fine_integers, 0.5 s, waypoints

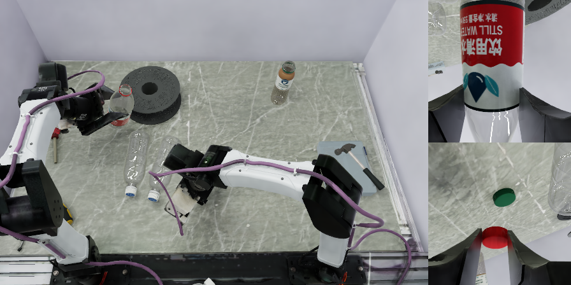R 246 19 88, 31 14 -94, 46 84 28, 30. L 397 246 194, 47 -45 -76, 88 36 32, 54. Camera -176 13 948, 52 -3 -86, -2 -100 2
24586,1863,8819,7424,27540,3248,3006,39651,24599,19385,14650,19464,-1151,5362

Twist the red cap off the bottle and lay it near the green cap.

23949,3082,4836,5222,30319,485,1580,42676,28543,15438,12049,20688,-4165,4086
